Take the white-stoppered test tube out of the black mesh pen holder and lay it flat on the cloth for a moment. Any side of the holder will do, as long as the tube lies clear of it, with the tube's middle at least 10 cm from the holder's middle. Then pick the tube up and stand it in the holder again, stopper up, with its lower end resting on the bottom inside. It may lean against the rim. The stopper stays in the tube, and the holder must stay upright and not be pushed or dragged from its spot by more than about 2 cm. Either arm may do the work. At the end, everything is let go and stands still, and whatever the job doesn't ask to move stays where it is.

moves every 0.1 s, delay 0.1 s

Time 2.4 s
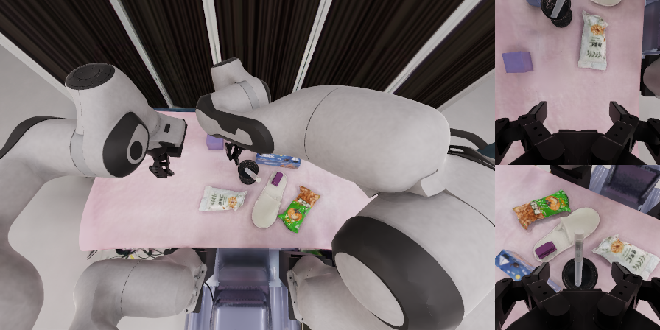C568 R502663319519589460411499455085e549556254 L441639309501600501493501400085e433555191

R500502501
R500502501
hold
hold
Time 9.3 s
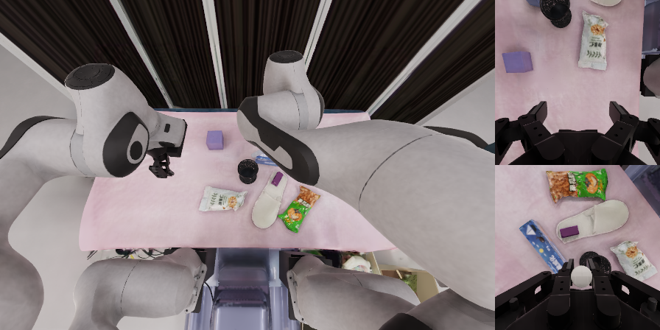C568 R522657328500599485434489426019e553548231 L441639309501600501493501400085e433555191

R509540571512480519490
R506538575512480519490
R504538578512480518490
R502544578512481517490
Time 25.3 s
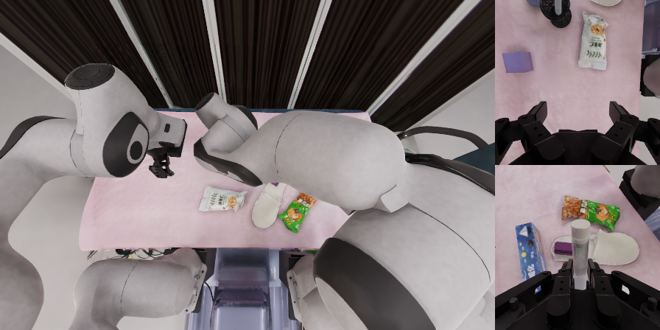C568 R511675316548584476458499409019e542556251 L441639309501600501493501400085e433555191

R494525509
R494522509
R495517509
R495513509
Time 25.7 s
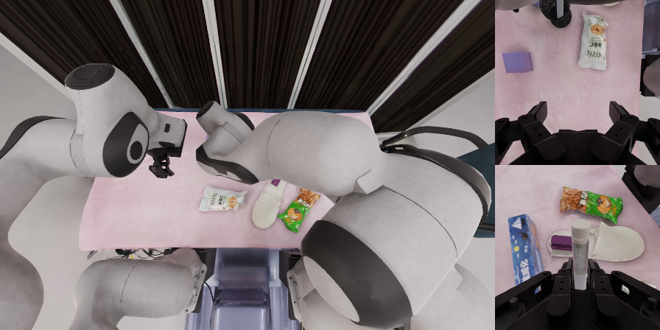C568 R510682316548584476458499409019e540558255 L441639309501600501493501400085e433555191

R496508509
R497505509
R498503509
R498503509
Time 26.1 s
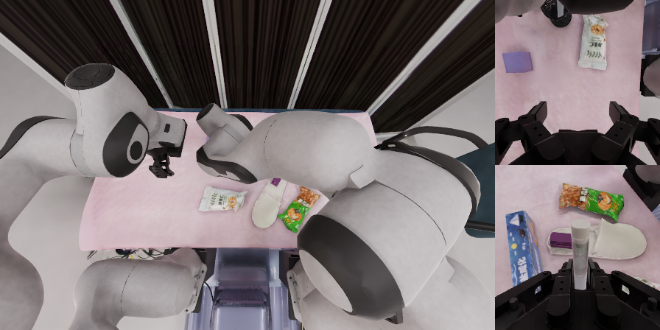C568 R509684317548584477458499409019e539559256 L441639309501600501493501400085e433555191

R498503507
R498502505
R499501502
hold
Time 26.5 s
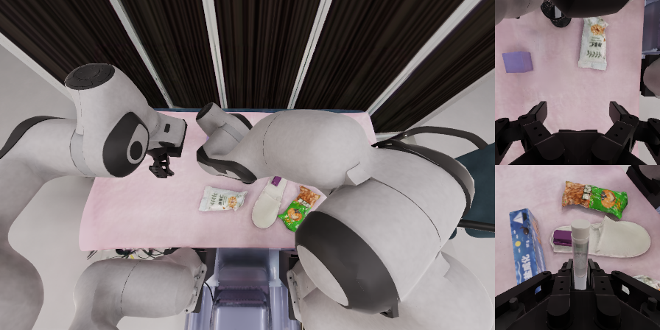C568 R509685318548585478458500409019e539560257 L441639309501600501493501400085e433555191

hold
hold
hold
R500499499500500500515
R500499499500500500515
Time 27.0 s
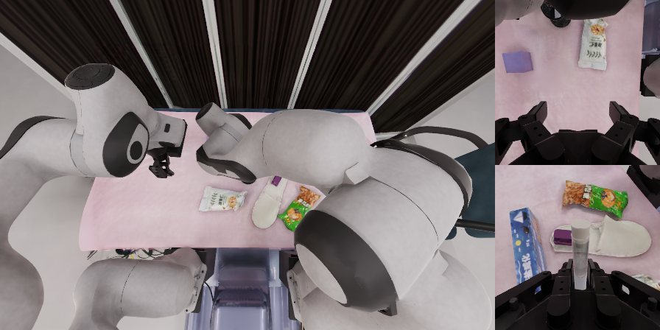C568 R509685319548585478458500409019e539560257 L441639309501600501493501400085e433555191

R500499500500500500515
R501499500500500500507
hold
hold
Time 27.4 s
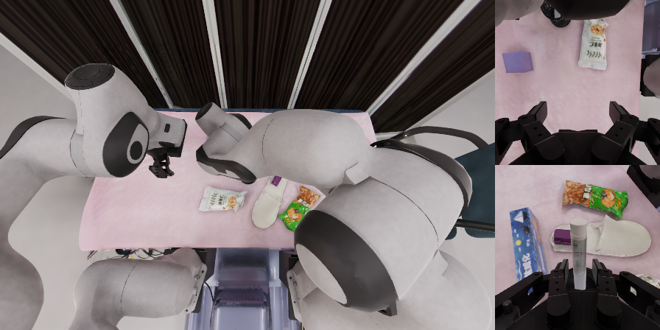C568 R509685319548585478458500409034e539560257 L441639309501600501493501400085e433555191

hold
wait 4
R500488499500500500540
R500477499500500500540
R501457499500500500540
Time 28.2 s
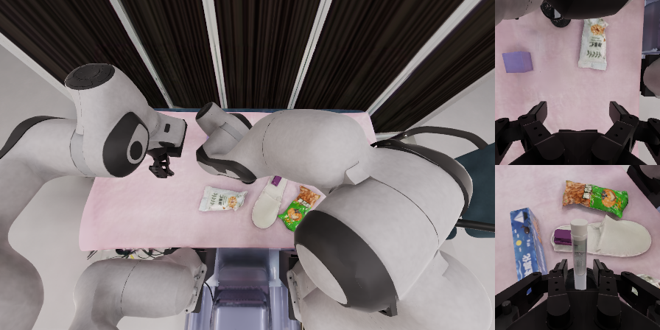C568 R509685319548585478458500409041e539559257 L441639309501600501493501400085e433555191

R500440498499500500540
R499432496499500501531
R497449494498500502522
R496470492497500502513
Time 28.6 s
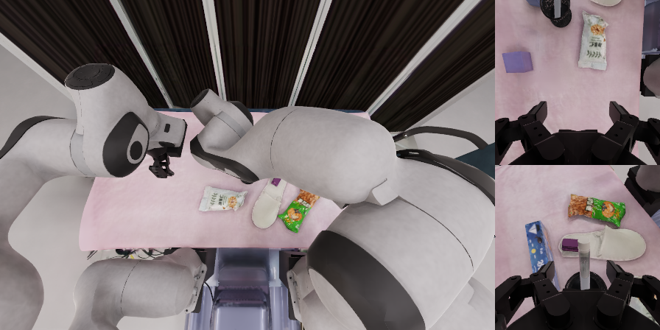C568 R510670321550584480458503409076e541556251 L441639309501600501493501400085e433555191

R497489491496499502505
R497500491495500502500
R497504491495500502500
R497504491495500501500
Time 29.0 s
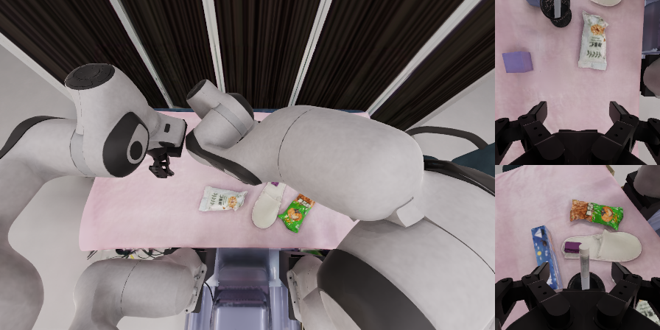C568 R510664320549585481458504409085e543554248 L441639309501600501493501400085e433555191

R498503493496500501500
R498502496
R498501499
hold
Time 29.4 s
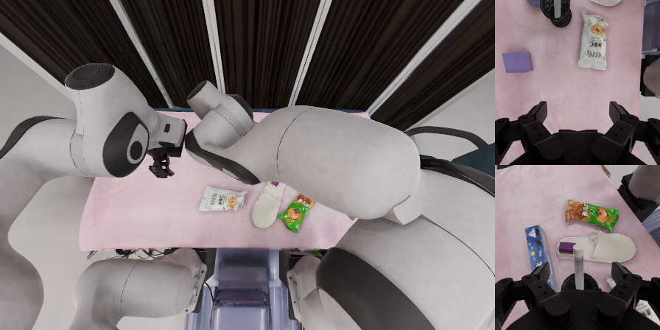C568 R509665318548585478458500409085e542554248 L441639309501600501493501400085e433555191

hold
R500499502
R500499502
R500499502
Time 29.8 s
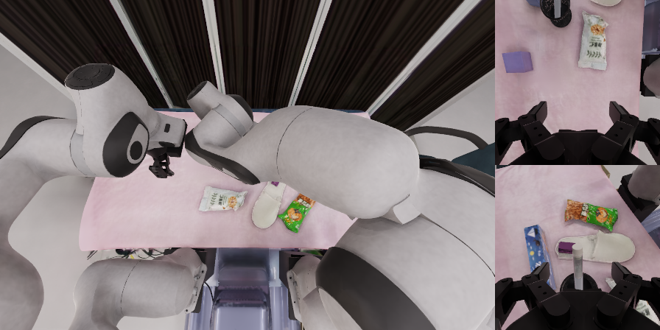C568 R509665318548585477458500409085e542554248 L441639309501600501493501400085e433555191

hold
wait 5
R507494500
R513488500
R523480500
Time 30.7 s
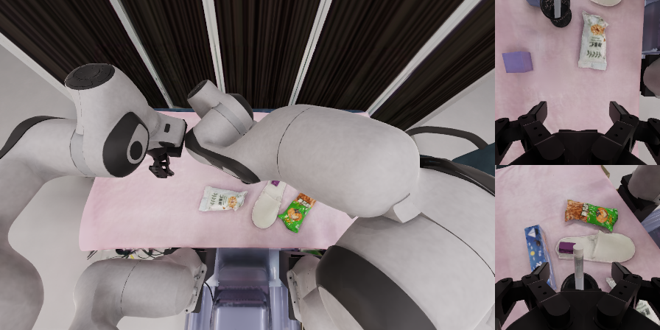C568 R509664318548585477458499409085e543554248 L441639309501600501493501400085e433555191

R531472499
R533470498
R534472497
R529478494
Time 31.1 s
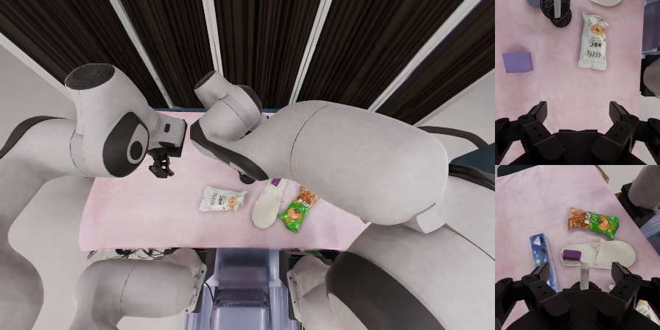C568 R516658320548584476457498410085e545553246 L441639309501600501493501400085e433555191

R524485493
R517491492
R512496493
R509498494
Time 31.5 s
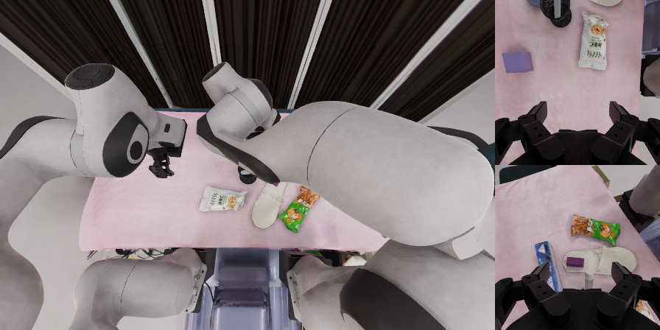C568 R521654320548585476457499410085e547551242 L441639309501600501493501400085e433555191

R507499495
R507499495
R507499495
R506498496
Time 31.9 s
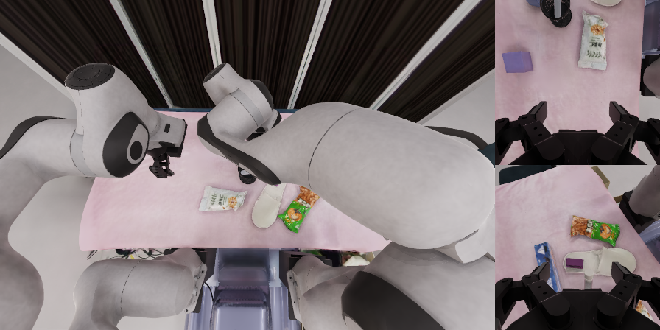C568 R522654319548584476457498410085e548551241 L441639309501600501493501400085e433555191

R504498498
hold
hold
R498502502
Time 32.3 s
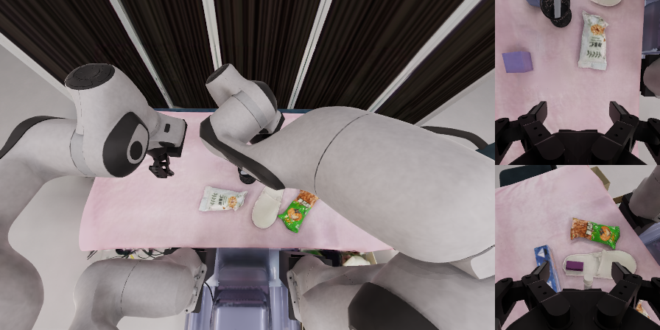C568 R523653318548585477457499410085e548550239 L441639309501600501493501400085e433555191

R498502502
R499502502
R500501502
R501501502
